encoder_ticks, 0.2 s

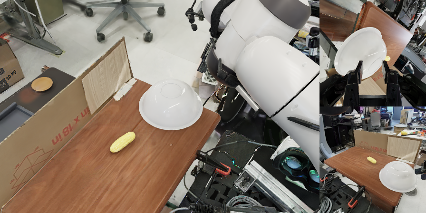R joints -9 70 -66 -75 78 58 80, 485 -327 111, 3 76 -64, -43 59 68, 38. Camera 151 407 790, 38 -56 -73, -83 -56 0
1941,2849,1294,1192,2935,2713,2964,38

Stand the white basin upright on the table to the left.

1797,2918,1382,1330,3004,2661,3109,37
